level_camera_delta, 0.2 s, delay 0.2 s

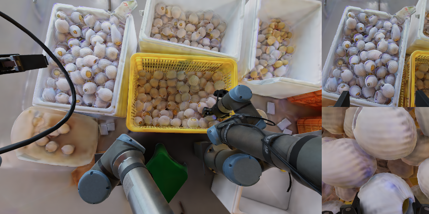R 328 858 47, -5 97 -24, 98 0 -20, 62. L -307 350 149, -4 88 47, 100 -1 10, 88. Camera 1071, 4 99 12, 100 -4 0

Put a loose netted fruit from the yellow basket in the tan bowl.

R508418508501498499460
